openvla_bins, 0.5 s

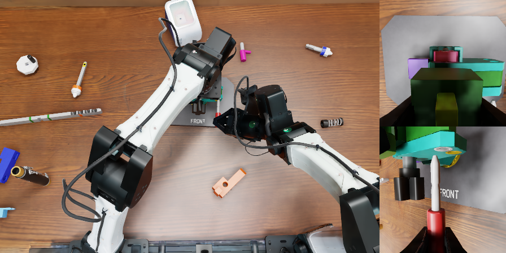R 79 -11 856, -67 -9 73, 70 24 67, 13. L 26 -98 849, 0 6 100, 100 4 0, 46. Camera 896, 0 -31 -95

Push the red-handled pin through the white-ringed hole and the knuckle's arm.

128 128 128 128 128 128 0 128 128 128 128 128 128 0
